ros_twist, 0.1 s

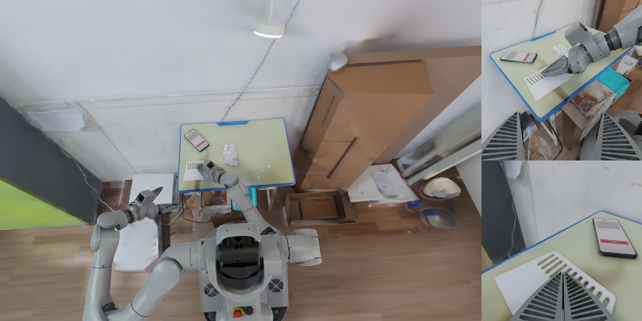R 540 212 18, 58 60 -55, 72 -70 1, 0. L 319 324 150, 55 -50 -67, -67 -74 0, 119. Camera -139 -15 1327, 47 -1 -88, -6 -100 -2

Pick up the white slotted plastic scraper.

right_twist: {linear: {x: -0.038, y: -0.002, z: -0.002}, angular: {x: 0.00, y: 0.00, z: 0.00}}
right_gripper: {position: 0.000}
left_twist: {linear: {x: 0.000, y: 0.000, z: 0.000}, angular: {x: 0.00, y: 0.00, z: 0.00}}
left_gripper: {position: 0.119}
